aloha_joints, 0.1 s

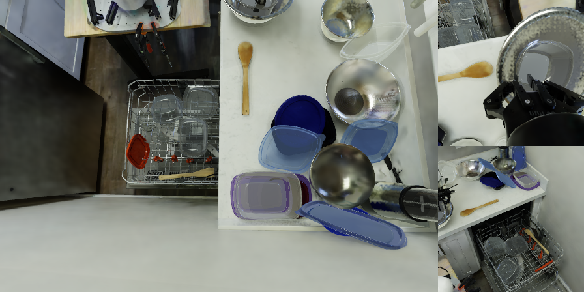R joints 56 15 8 -110 1 119 -10, 249 523 93, -10 -8 -99, -96 27 7, 31. Camera 859 327 752, -15 2 -99, 9 100 0
[0.980, 0.254, 0.134, -1.921, 0.013, 2.077, -0.174, 0.36]

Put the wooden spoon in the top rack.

[0.971, 0.190, 0.148, -1.829, 0.012, 1.906, -0.314, 0.44]
